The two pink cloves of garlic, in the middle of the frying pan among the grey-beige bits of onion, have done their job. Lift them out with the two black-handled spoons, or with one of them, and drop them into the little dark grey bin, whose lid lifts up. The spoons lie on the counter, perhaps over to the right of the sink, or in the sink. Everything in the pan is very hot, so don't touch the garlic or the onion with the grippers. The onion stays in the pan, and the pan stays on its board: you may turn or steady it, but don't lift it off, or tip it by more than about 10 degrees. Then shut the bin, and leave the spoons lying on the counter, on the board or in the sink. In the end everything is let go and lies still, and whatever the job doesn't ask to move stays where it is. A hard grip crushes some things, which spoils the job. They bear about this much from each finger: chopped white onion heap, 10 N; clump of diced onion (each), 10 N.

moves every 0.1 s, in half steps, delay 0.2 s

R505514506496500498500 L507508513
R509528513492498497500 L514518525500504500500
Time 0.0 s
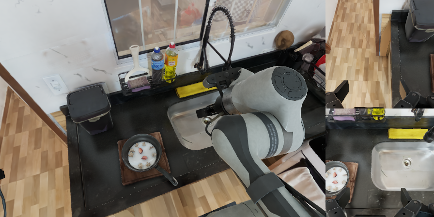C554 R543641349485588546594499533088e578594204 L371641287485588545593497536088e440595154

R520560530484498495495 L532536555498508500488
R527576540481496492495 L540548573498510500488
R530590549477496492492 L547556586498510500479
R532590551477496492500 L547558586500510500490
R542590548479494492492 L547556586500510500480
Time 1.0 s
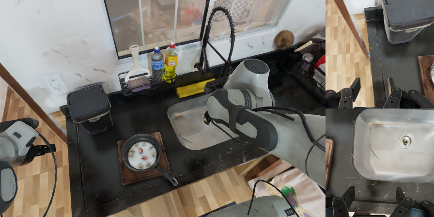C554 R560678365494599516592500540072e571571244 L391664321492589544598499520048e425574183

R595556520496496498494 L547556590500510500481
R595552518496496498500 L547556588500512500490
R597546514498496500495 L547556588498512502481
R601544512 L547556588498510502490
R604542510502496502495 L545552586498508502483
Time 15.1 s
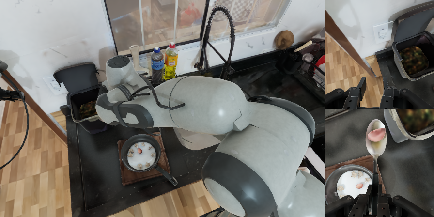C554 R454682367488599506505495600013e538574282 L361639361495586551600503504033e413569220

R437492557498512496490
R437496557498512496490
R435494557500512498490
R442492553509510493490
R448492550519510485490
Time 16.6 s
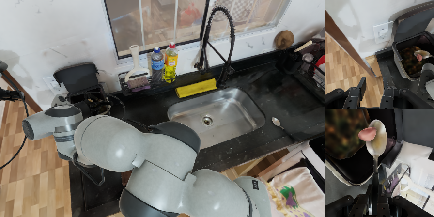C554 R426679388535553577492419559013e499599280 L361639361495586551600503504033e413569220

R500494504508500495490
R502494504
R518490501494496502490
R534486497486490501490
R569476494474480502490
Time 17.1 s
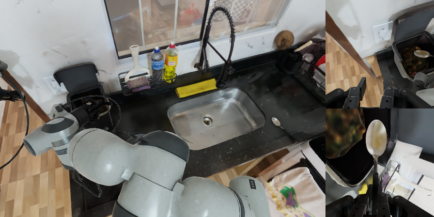C554 R426678387538540583485414548013e497601277 L361639361495586551600503504033e413569220

R589472491466474503490
R603476488457470505490
R601478486458468503490
R594496483458468501490
R590510483456468498490
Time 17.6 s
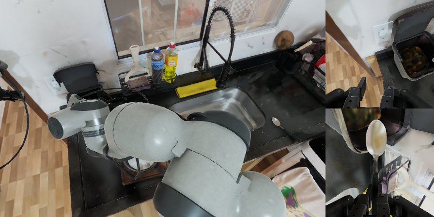C554 R445672386520563575474430567013e520581277 L361639361495586551600503504033e413569220

R580534484458470495490
R573548486463472491490
R560568483467474487490
R551572486469476487490
R549574490471476488490
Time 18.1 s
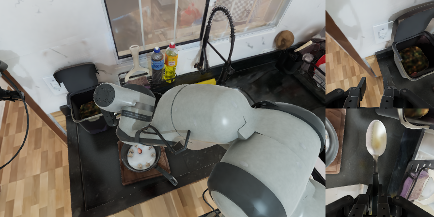C554 R467679382507586550451459577013e540572278 L361639361495586551600503504033e413569220

R547580488471476488490
R543578485471476488490
R541574485473478488490
R529554490481484492490
R519536493486488495490
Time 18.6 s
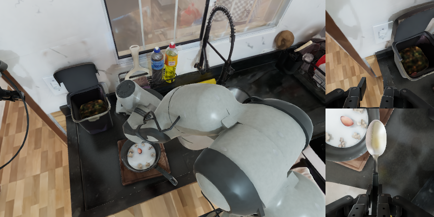C554 R480700378510596527430487570013e537574282 L361639361495586551600503504033e413569220

R506512496494494498490
hold
hold
hold
hold
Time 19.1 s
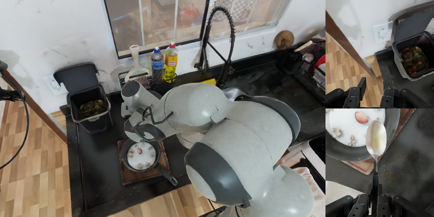C554 R483707376512597520425495566013e534576285 L361639361495586551600503504033e413569220

R504496496507500493490
R507494493515498487490
R506490480528498476490
R508488475537498469490
R506488470541496463490
R503492468541496465490
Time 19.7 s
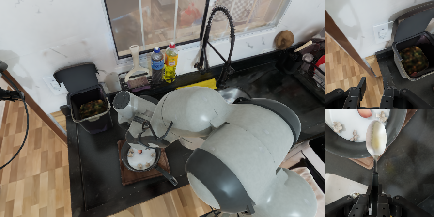C554 R484705374524591534423496564013e533576282 L361639361495586551600503504033e413569220

R502502472536498471490
R498510472530498474490
R497520486517498483490
R496524496509500493490
R498526504498500502490
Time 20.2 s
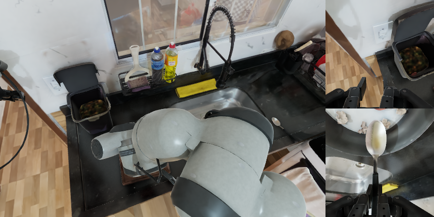C554 R485705366545566560421498561013e525578277 L361639361495586551600503504033e413569220

R496524500494498505490
R488520495489490509490
R483516491487486509490
R473510486492478505490
R467502485498474500490
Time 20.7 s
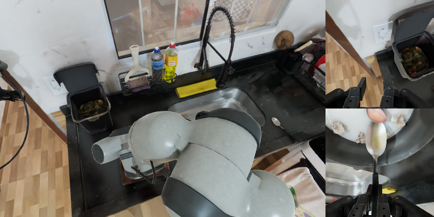C554 R482711365541569560418498557013e522579278 L361639361495586551600503504033e413569220

R464502479502472500490
R468502477502474500490
R478502476500482500490
R484502473498492502490
R488508475492498503490
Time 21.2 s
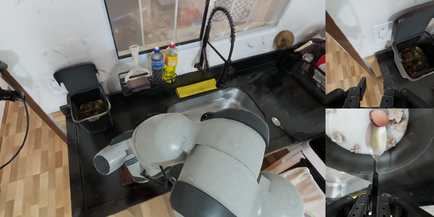C554 R474711361525570567407498537013e524578277 L361639361495586551600503504033e413569220

R494512477488500505490
R499518488481500507490
R501522492477500510490
R500524494473500512490
R498526494473498510490
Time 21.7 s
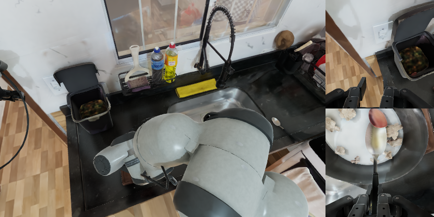C554 R471714356521577560407497536013e526577277 L361639361495586551600503504033e413569220

R499524490473498510490
R497524490475500510490
R497522492477500510490
R495522492479500508490
R495514488481500507490
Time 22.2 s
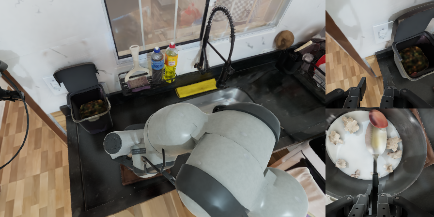C554 R471720355512590541407496536013e528577281 L361639361495586551600503504033e413569220

R495508488483500507490
R495504490481498509490
R497506492475498510490
R500500494475500510490
R498494496479500510490
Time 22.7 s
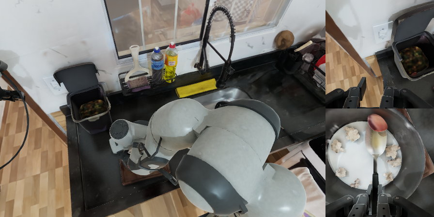C554 R470723353506597525407496537013e529578284 L361639361495586551600503504033e413569220

R498488496479500508490
R500484500477500510490
R503478512479498508490
R505474514483498509490
R505476512486500505490
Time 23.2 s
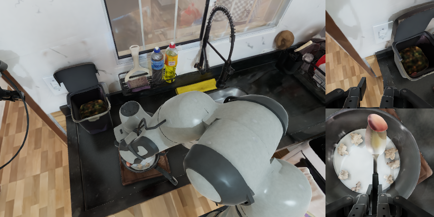C554 R470720353497600506408495538013e533577287 L361639361495586551600503504033e413569220

R505478512490500505490
R502488506494500504490
hold
R498502496
hold
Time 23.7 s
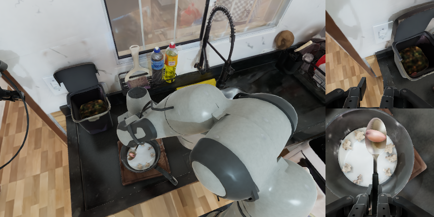C554 R471715357493600497408495538013e536576288 L361639361495586551600503504033e413569220

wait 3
R498490506500506500490
R495478514500512500490
R488456523500522498490
R484440529500530498490
R479428534500536498490
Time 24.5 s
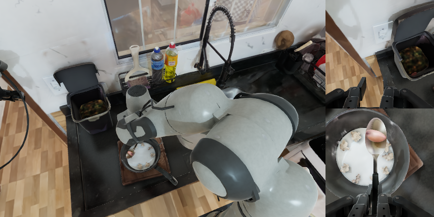C554 R470712358492600497411494545013e536576287 L361639361495586551600503504033e413569220

R479426536500540498490
R477426534500540498490
R473428532498538498490
R472430530498538498490
R469432534500540498490
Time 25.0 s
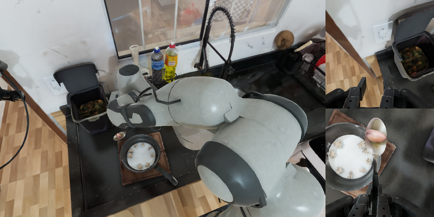C554 R464694368492600500432494573013e538575285 L361639361495586551600503504033e413569220

R461446535500538496490
R455456535500536496490
R449468540500536498490
R448474542500536498490
R446486542498532496490
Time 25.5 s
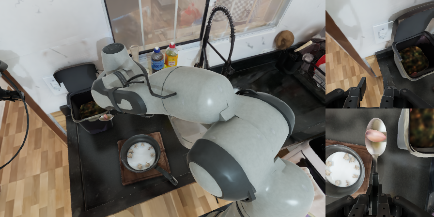C554 R454679376493600503463495593013e534578288 L361639361495586551600503504033e413569220

R440492543500530496490
R438496543500530496490
R438494541500530498490
R440492541506528495490
R443492540515528493490
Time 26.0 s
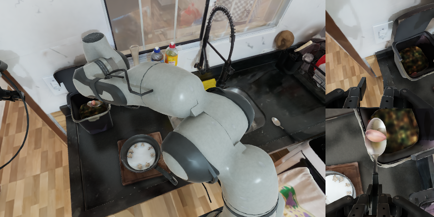C554 R438676387495600505492495600013e522587297 L361639361495586551600503504033e413569220

R462496523537518483490
R483496511556508476490
R495498494566502473490
R503500492568500473490
R506502500568500473490
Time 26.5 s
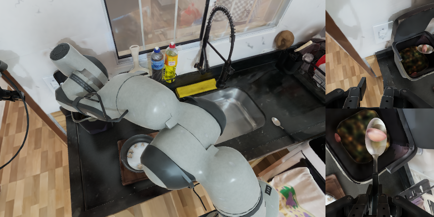C554 R428675394510593536505464593013e511594294 L361639361495586551600503504033e413569220

R500504496568500473490
R498500496560500477490
R496500496554500480490
R500496502537500487490
R500496500525500490490
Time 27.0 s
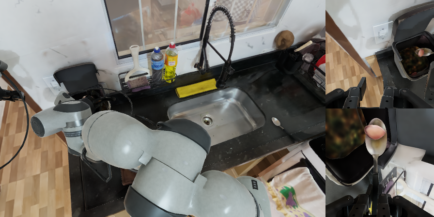C554 R427676391527554580490419558013e503594280 L361639361495586551600503504033e413569220

R502492502510500497490
R502492504
R502496504
R502498500
R500498500
